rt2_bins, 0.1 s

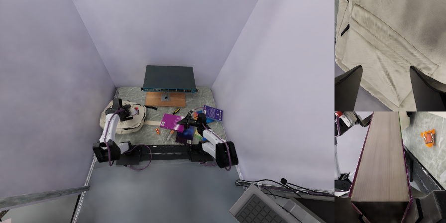R 188 -110 165, 33 92 -20, -8 -18 -98, 28. L 278 346 170, 48 -10 -87, -87 -20 -45, 70. Camera -180 12 975, 51 -3 -86, -2 -100 3

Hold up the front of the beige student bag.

0 128 128 129 128 127 128 255 130 133 126 132 136 122 51
